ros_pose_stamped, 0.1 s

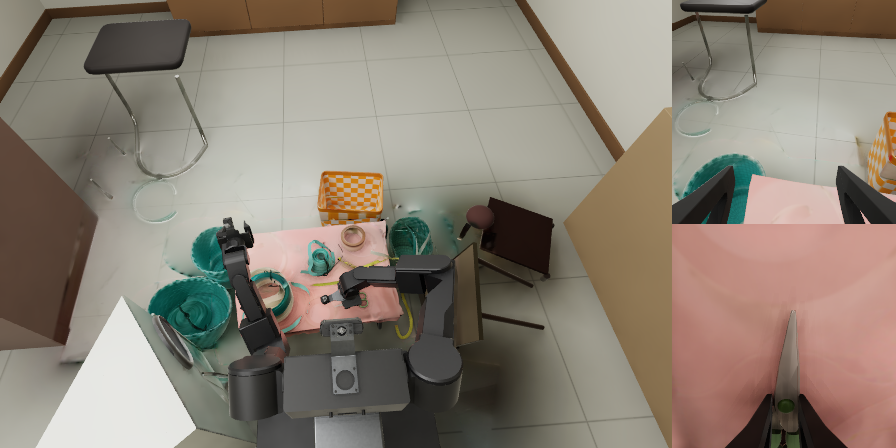R 363 -42 13, -1 0 -100, 98 21 -1, 16. L 549 332 309, 94 17 -29, 18 -98 0, 63. Camera -161 7 1383, 54 -1 -84, -6 -100 -3
right_pose: {position: {x: 0.3635, y: -0.0419, z: 0.0126}, orientation: {x: -0.628, y: -0.778, z: 0.005, w: 0.004}}
right_gripper: {position: 0.0156}
left_pose: {position: {x: 0.5493, y: 0.3319, z: 0.3089}, orientation: {x: -0.799, y: -0.070, z: -0.595, w: 0.053}}
left_gripper: {position: 0.0629}

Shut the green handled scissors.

right_pose: {position: {x: 0.3644, y: -0.0477, z: 0.0134}, orientation: {x: -0.631, y: -0.776, z: 0.005, w: 0.003}}
right_gripper: {position: 0.0138}
left_pose: {position: {x: 0.5493, y: 0.3321, z: 0.3089}, orientation: {x: -0.799, y: -0.070, z: -0.595, w: 0.053}}
left_gripper: {position: 0.0640}
